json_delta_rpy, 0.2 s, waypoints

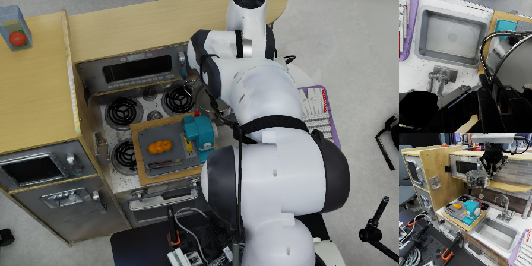R 615 -93 349, -1 1 -100, -26 97 1, 6. Camera -21 131 1462, 41 -8 -91, -19 -98 0

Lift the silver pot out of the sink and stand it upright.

{"arm": {"position": {"x": -37.0, "y": 59.6, "z": 67.8}, "rotation": {"roll": -0.6, "pitch": -0.2, "yaw": -0.5}, "grip": 0.00}}
